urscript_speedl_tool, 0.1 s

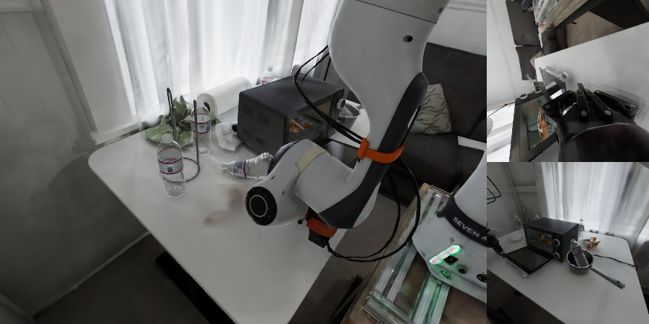R 257 503 467, 61 54 58, -39 84 -37, 0. Camera 530, 4 63 77, 100 -7 0

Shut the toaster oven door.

speedl(in_tool([-0.001, -0.007, 0.011, 0.00, 0.00, 0.00]), a=5)
rq_move(255)
